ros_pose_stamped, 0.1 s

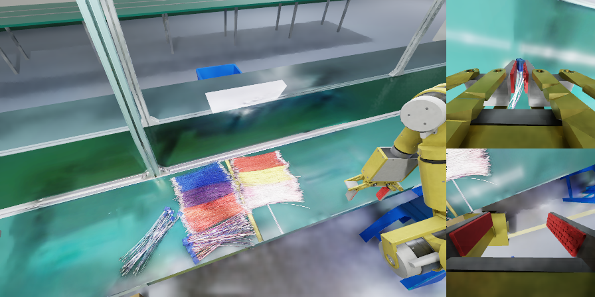R 413 -430 191, -1 0 -100, -1 -100 1, 83. L 354 748 88, 0 0 -100, 46 -89 0, 10. Base. Camera 59 1 764, 71 0 -71, -1 -100 -1
right_pose: {position: {x: 0.4127, y: -0.4296, z: 0.1910}, orientation: {x: 1.000, y: -0.007, z: -0.003, w: 0.003}}
right_gripper: {position: 0.0830}
left_pose: {position: {x: 0.3541, y: 0.7475, z: 0.0878}, orientation: {x: -0.971, y: -0.239, z: 0.001, w: 0.000}}
left_gripper: {position: 0.0098}
base: {forward: 0.0000, left: 0.0000, turn_left: 0.000}

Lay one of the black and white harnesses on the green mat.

right_pose: {position: {x: 0.4129, y: -0.4294, z: 0.1911}, orientation: {x: 1.000, y: -0.006, z: -0.002, w: 0.002}}
left_pose: {position: {x: 0.3549, y: 0.7710, z: 0.0618}, orientation: {x: -0.970, y: -0.244, z: -0.002, w: 0.001}}
left_gripper: {position: 0.0046}
